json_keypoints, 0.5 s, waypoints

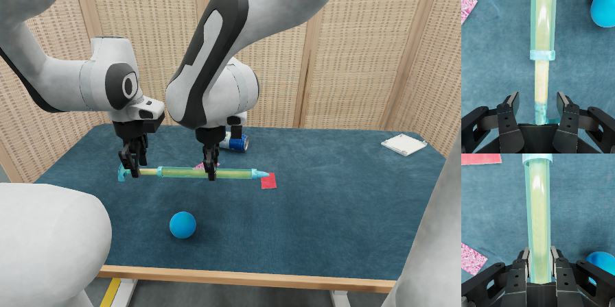R 405 62 114, 0 -1 -100, -100 3 0, 23. L 415 266 119, -1 0 -100, -100 1 1, 50. Camera -156 -5 542, 84 3 -55, 3 -100 0
{"right": {"points": [404.9, 63.2, 233.7, 426.8, 61.9, 113.7, 383.6, 63.0, 113.6]}, "left": {"points": [416.3, 266.0, 238.7, 379.9, 266.7, 119.1, 449.7, 265.9, 118.2]}}

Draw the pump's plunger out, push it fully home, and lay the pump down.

{"right": {"points": [407.7, 64.4, 230.5, 417.8, 63.1, 110.5, 397.8, 63.6, 110.5]}, "left": {"points": [415.4, 271.0, 232.6, 379.2, 272.4, 113.0, 449.2, 270.7, 112.3]}}
